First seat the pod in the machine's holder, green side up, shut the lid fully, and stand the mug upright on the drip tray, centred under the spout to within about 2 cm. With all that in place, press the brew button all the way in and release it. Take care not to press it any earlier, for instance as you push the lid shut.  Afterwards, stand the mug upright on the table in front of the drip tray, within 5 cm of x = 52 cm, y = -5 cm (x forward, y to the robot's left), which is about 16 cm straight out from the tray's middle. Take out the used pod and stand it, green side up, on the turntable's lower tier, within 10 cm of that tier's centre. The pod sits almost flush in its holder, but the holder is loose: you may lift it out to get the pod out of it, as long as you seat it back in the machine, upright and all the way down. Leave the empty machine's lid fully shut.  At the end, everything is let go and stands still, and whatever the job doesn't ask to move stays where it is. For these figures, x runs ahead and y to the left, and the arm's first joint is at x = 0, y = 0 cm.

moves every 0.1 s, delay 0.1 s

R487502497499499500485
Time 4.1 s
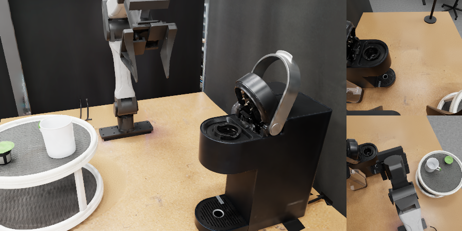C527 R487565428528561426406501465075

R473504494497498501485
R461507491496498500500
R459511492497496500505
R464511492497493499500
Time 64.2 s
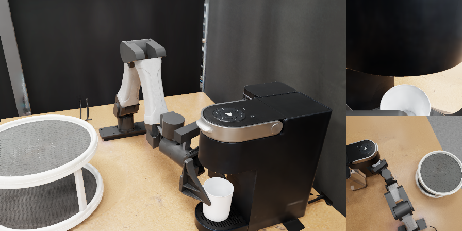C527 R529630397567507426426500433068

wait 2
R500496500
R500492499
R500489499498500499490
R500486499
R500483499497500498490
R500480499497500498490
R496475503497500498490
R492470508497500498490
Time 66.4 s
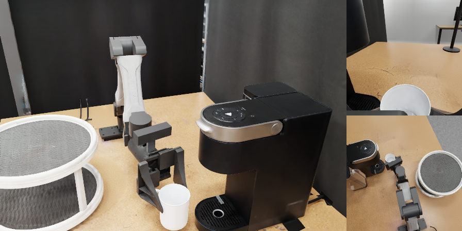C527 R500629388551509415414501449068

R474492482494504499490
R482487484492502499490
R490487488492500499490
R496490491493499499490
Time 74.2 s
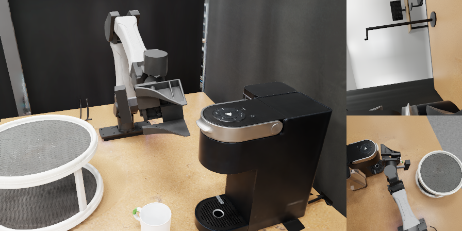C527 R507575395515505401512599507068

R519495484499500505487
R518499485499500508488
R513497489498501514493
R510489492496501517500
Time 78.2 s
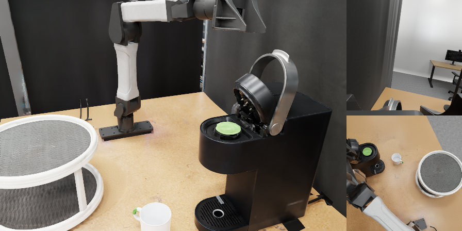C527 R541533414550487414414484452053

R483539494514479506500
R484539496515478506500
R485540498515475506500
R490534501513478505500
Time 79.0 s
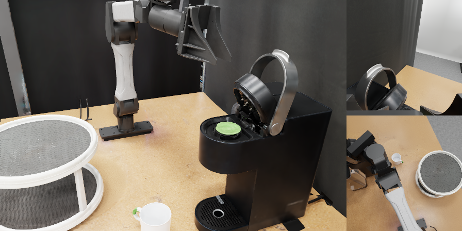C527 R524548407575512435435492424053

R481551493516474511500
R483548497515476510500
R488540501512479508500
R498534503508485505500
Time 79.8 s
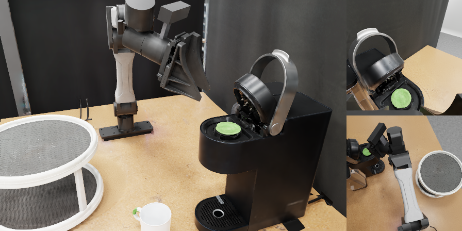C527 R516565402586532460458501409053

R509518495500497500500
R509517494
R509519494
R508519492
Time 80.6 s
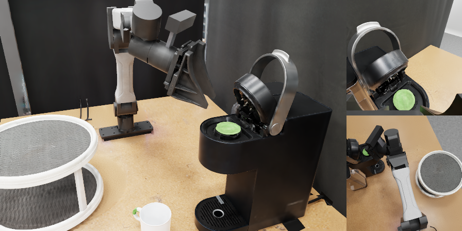C527 R520568402587531462460500408053

R502516492
R502516493
R501517493
R501516494
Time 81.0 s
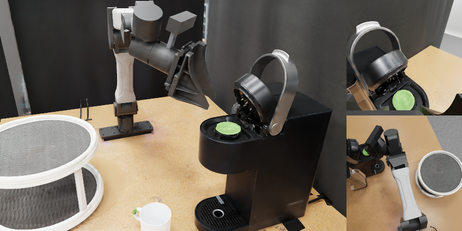C527 R520569402587531462460500408053

R501510496
R500502498
R500496500
R500496500
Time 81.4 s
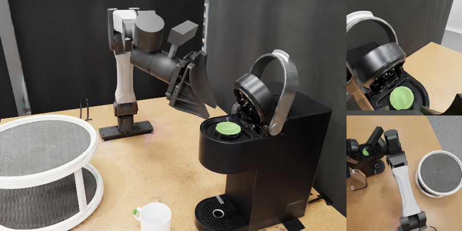C527 R521573400587533463460502408053

R500497501
R500497501
R499498501
R499498501
R500498501
R500498501
R499498501
R499498501
R500498501
R500498501
R500498501
R500498501
R500498501
R500498501
R500498501
R507501499
R514504497
R520507495
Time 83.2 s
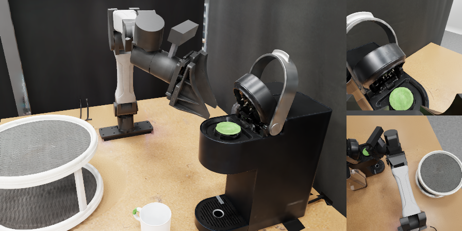C527 R521573400587532463460501408053

R524510492
R517511490
R514515488
R513516487
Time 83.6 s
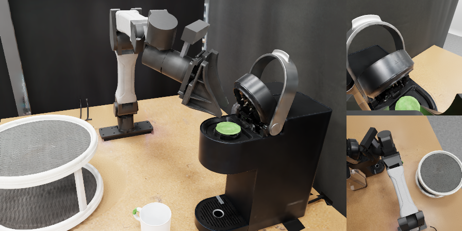C527 R527573401588532464462500407053

R513515488
R511517490
R507517491
R504519491
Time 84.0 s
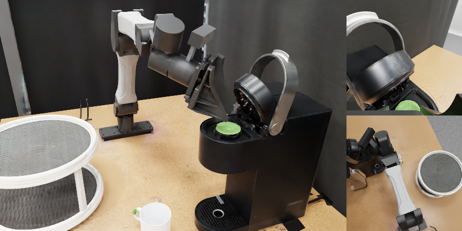C527 R530575400588531463461499408053

R503522492
R502525494503501500500
R502523494
R502519495
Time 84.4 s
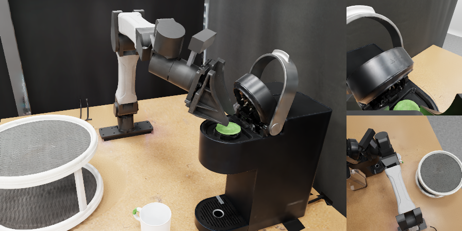C527 R531578399587531463461499408053

R502512495
R502509495
R502510496
R502511496
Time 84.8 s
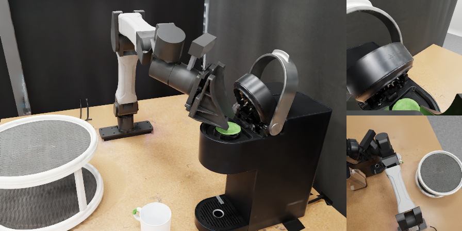C527 R531579399587531463461499408053

R501511497
R501509497
R501508498
R500506498
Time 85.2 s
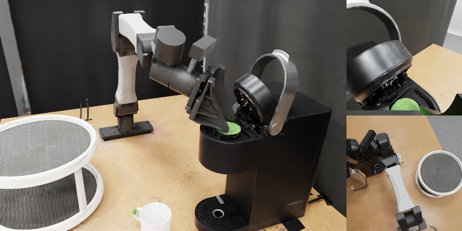C527 R531581398587531463461500408053

R500503499
hold
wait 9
R500501501501500501493
R500501501501500501493
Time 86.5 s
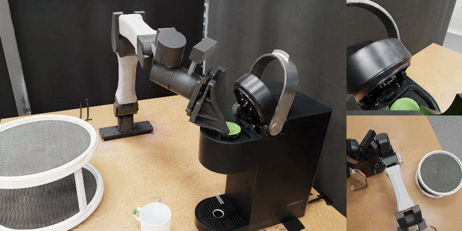C527 R531581398587531462460500408051

R500501501501500501487
R500501502501499500487
R500501502501499500487
R500501502501499500487
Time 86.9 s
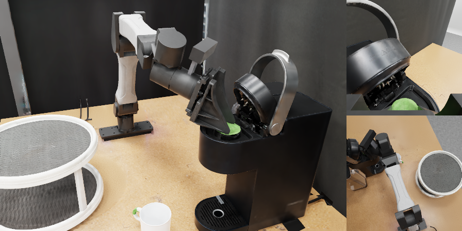C527 R531581397587531462460500408042

R500501502501500500493
R500501502501500500493
R500501502501500500493
R500501502
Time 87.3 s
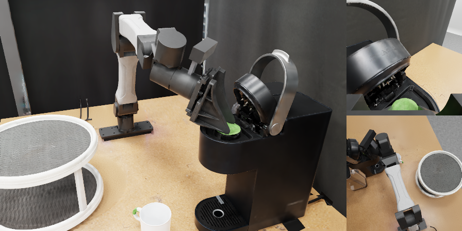C527 R531581397587531462460500408042

R500501502
R500501502
R500501502
R500501502
R500501502
R500501502
R500501502
hold
hold
hold
R500501501
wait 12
R500494499498499500490
R501485497496499499490
R502478495495499499490
R503470493492500498490
R504463490491499497490
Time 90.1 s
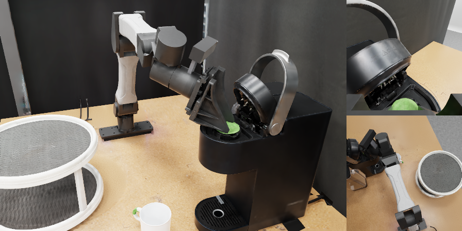C527 R531581398587533463460502408042

R504457490489499496490
R504452490489499496490
R504450490488499496490
R502458491490499497490
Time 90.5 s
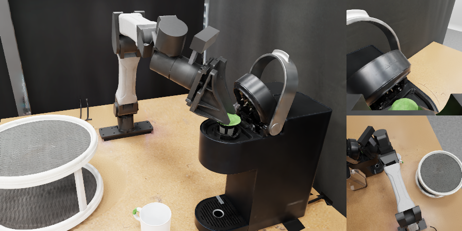C527 R531575398587534463460503409041

R499467494492499498490
R497475496494499499490
R497477495494499499490
R496476494494499499490
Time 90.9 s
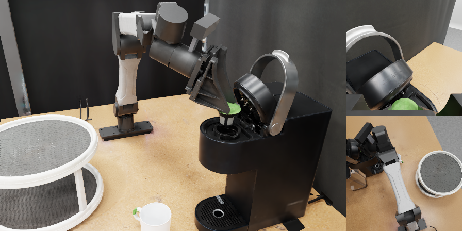C527 R530570400586536464460506409041

R497475492492499498490
R498475490490499497490
R499477488488499497490
R500477486487499496490
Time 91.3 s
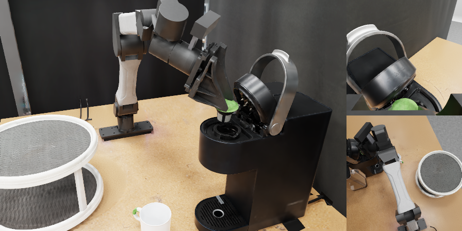C527 R530570402586539467460510409041

R501475485486499496490
R501475484486499496490
R501475484486500496490
R500478485487500496490
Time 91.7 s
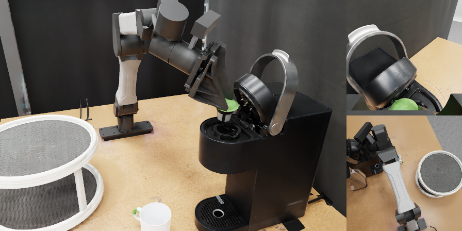C527 R530569402586538467461509408041

R500484488490500497490
R500488492493500498490
R501492495495500499490
R501495498
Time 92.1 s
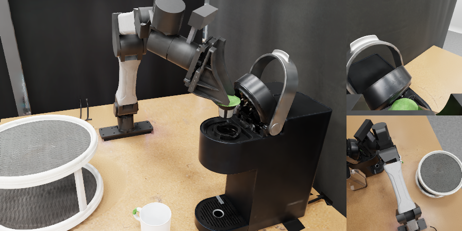C527 R530565399587533464461502408041

hold
hold
R500502501
R500502501
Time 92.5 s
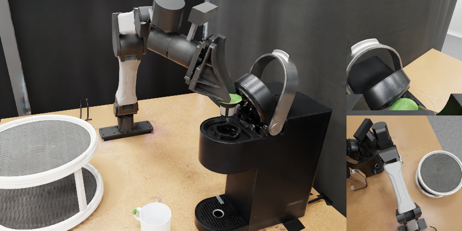C527 R530564398587531463461500408041

R500502501
R500502501
R500502501
R500502501
hold
R500502501
hold
R500502501
R500502501
hold
R487501507
R474499513
R462496519
R455485523
R460478524495498498490
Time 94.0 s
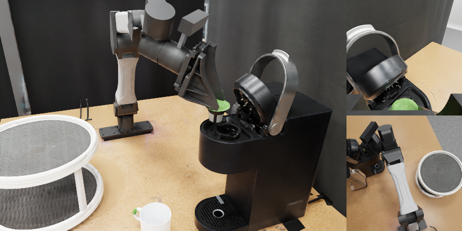C527 R523568400586535463459504409041

R471493526495499498490
R479512525497500498490
R483528524498502499490
R489516511496502498490
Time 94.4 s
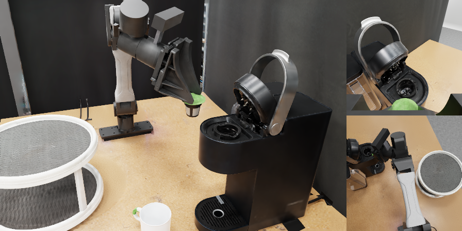C527 R512571408585535461457505410041

R487510507493504498490
R485508506490505498490
R480515512491506498490
R484508507492506498490
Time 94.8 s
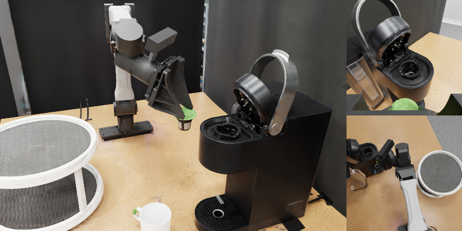C527 R508582413584536460455506411041

R484509504492507498490
R483511503492507499490
R480519508493508499490
R483512505493507499490
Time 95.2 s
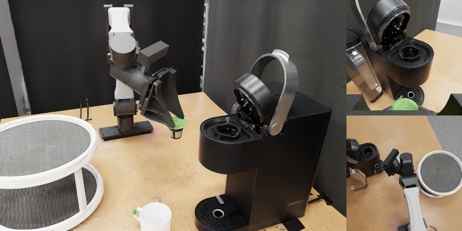C527 R502592418582536454449506414041

R484513505493507499490
R483514505492507499490
R479520508493508499490
R483513505494507499490
